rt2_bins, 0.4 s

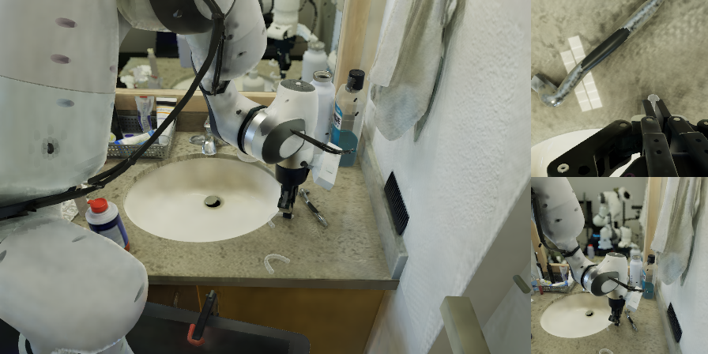R 489 -206 19, -1 0 -100, -100 8 1, 7. Camera -206 -287 714, 75 15 -64, 21 -98 1

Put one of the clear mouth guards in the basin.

0 128 128 134 128 128 128 255
